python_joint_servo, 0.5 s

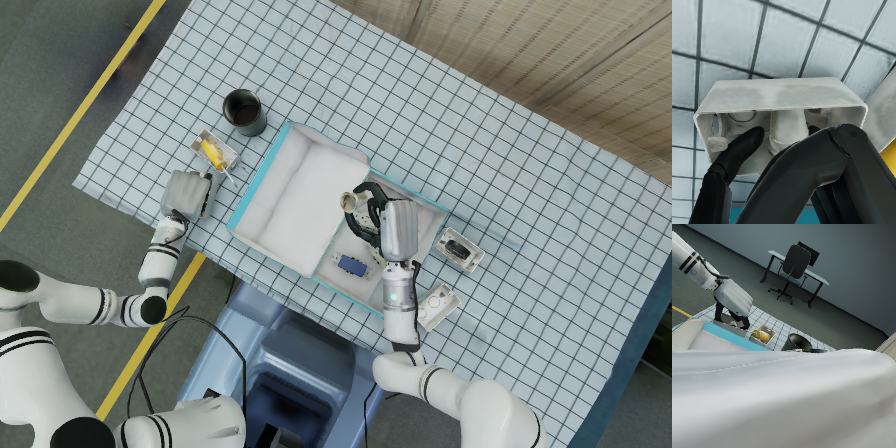R joints 79 -102 0 -85 -40 89 9, 435 71 229, -1 99 -17, 89 8 44, 33, tips -19 92 118, -36 120 140, -31 78 85, -43 79 67, -60 77 59. L joints -19 -83 -4 -100 41 79 57, 318 399 26, 15 -14 -98, 97 23 11, 37, tips 10 92 119, 31 123 145, 30 81 88, 41 81 70, 55 84 57. Camera 346 61 905, 6 3 -100, 45 -90 0
right.servo_j([1.376, -1.786, -0.007, -1.489, -0.705, 1.558, 0.153])
right.gripper.move(0.033)
right.move_thumb(-0.019, 0.092, 0.118)
right.move_index(-0.036, 0.120, 0.140)
right.move_middle(-0.031, 0.078, 0.085)
right.move_ring(-0.043, 0.079, 0.067)
right.move_little(-0.060, 0.077, 0.059)
left.servo_j([-0.331, -1.442, -0.067, -1.753, 0.722, 1.382, 1.001])
left.gripper.move(0.037)
left.move_thumb(0.010, 0.092, 0.119)
left.move_index(0.031, 0.123, 0.145)
left.move_middle(0.030, 0.081, 0.088)
left.move_ring(0.041, 0.081, 0.070)
left.move_little(0.055, 0.084, 0.057)

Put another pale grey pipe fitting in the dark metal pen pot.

right.gripper.move(0.000)
left.servo_j([-0.330, -1.439, -0.066, -1.756, 0.721, 1.377, 0.999])
left.gripper.move(0.000)
left.move_index(0.031, 0.122, 0.145)
